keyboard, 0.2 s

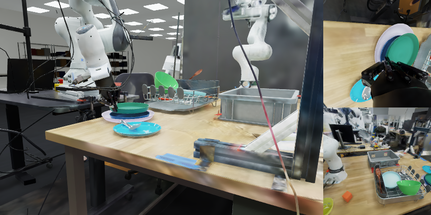R -201 178 963, 22 92 32, 52 -39 76, 3. Camera 237, 0 18 98, 100 0 0

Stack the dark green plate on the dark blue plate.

> f5 x3
